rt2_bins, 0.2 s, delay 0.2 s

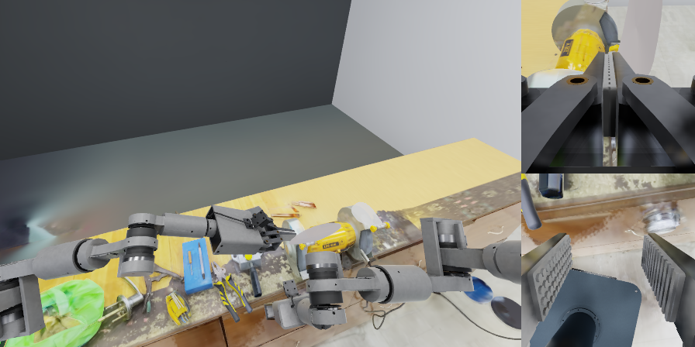R 329 -65 99, 42 9 -90, 21 -98 0, 47. L 420 -69 269, 29 -82 -50, -94 -33 -1, 0. Base. Camera 56 -2 761, 77 0 -64, 0 -100 0

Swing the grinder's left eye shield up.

0 128 128 128 128 128 128 97 132 147 124 128 128 128 255 128 128 128
